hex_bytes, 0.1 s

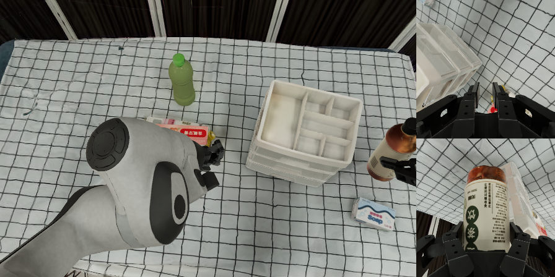R 405 632 217, -47 74 49, -74 -3 -67, 61. L 0 654 198, 39 90 20, -82 44 -37, 20. Camera 871, 0 93 37, 100 0 0

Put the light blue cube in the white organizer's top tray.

90B7E78C17F76EB7D0C0A82295E82572C7B97AEA1D
